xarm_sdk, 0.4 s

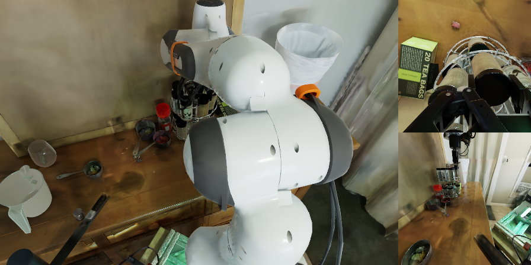R 435 318 231, 1 4 -100, -86 52 1, 44. Camera -186 25 898, 56 28 -78, 46 -89 2
arm.set_servo_cartesian([434.5, 318.1, 230.8, 179.3, 2.0, -121.2])
arm.set_gripper_position(429)

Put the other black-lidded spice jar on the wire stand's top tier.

arm.set_servo_cartesian([434.0, 317.2, 224.4, 179.4, 1.9, -121.2])
arm.set_gripper_position(257)
